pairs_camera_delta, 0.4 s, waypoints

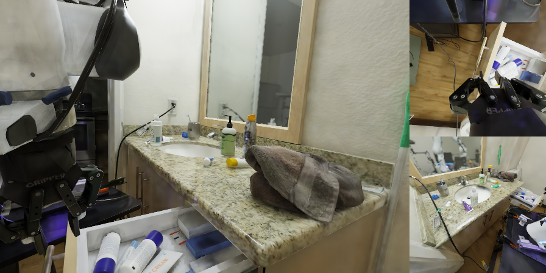R -217 146 298, -9 93 35, 66 -21 72, 40. Camera 208, 6 -99 -14

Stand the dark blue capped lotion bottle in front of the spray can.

position x=+40 y=-41 z=+38 rotation rx=-5.0 ry=-20.2 rz=-6.2 grip=+5
